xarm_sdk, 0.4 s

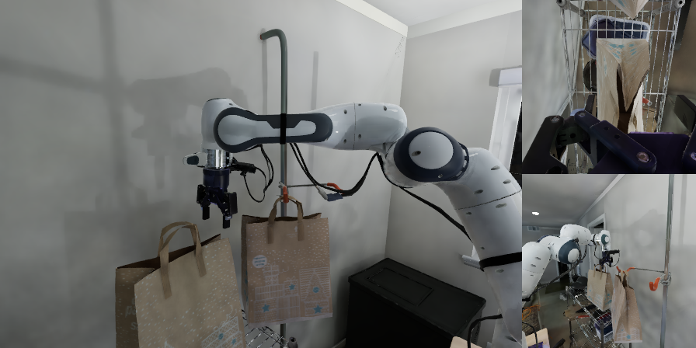R 660 248 335, 3 3 -100, -100 -6 -3, 88. Camera 79 658 605, 69 -70 -17, -71 -70 1
arm.set_servo_cartesian([659.7, 248.0, 334.6, -178.4, 1.4, -86.8])
arm.set_gripper_position(850)

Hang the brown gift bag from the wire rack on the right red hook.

arm.set_servo_cartesian([659.5, 241.2, 271.7, -177.8, 1.5, -87.0])
arm.set_gripper_position(811)
